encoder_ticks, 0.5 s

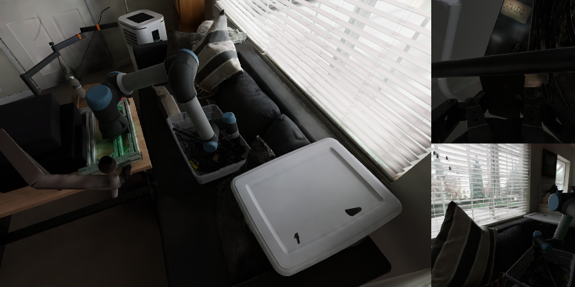R joints -209 -19 90 -176 -99 120, 650 -245 81, 15 -26 -95, -48 83 -30, 36. Camera 202 -972 1180, 24 60 -76, 92 -38 -1
-325,1827,3078,41,918,3416,36

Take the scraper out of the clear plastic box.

-278,1616,3194,144,906,3462,0
